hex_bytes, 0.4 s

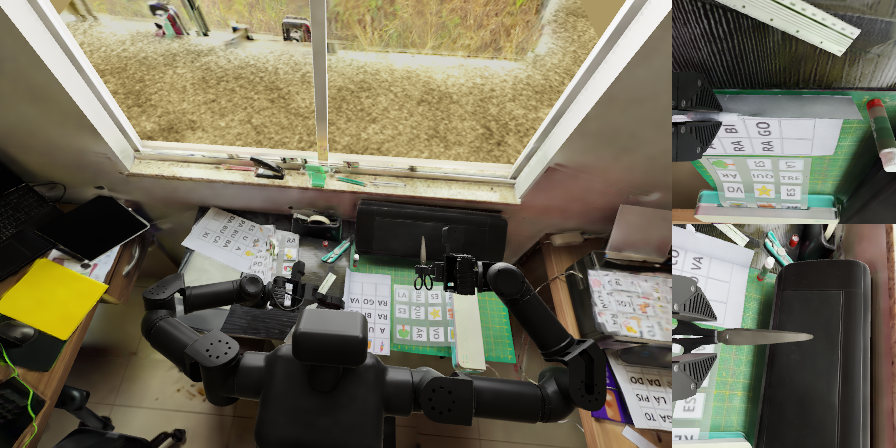R 292 1058 443, -20 89 41, 98 18 7, 31. L 27 1249 386, 79 61 -6, 61 -79 -5, 9. Camera 1310, 1 87 50, 100 -1 0

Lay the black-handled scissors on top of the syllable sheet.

595500D4471855D86CFFF800800800800800800FFF
